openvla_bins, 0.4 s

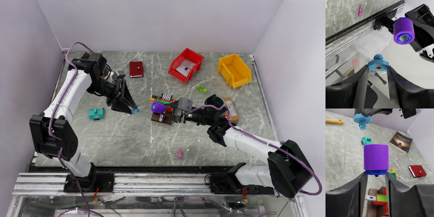R 8 4 853, -97 -20 10, 21 -97 12, 32. L -117 -3 822, 78 39 49, 62 -55 -55, 32. Camera 953, 3 -52 -85

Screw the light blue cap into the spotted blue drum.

128 128 127 129 128 128 0 144 125 129 109 125 118 0
